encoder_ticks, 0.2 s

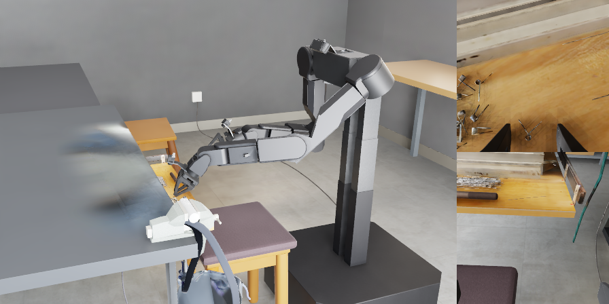R joints 5 5 -1 -106 -4 1 31, 439 -231 58, 94 0 -35, 1 -100 2, 99. L joints 50 5 -30 37 20 6 -46, 669 21 13, 59 -18 -79, -28 -96 0, 33. Camera 1087 1681 787, -33 -88 -34, -94 35 0
2103,2105,2032,844,1999,2060,2404,99,2612,2107,1704,2466,2279,2112,1527,33

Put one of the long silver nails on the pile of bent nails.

2103,2105,2032,844,1999,2060,2404,99,2613,2108,1702,2460,2279,2110,1533,32
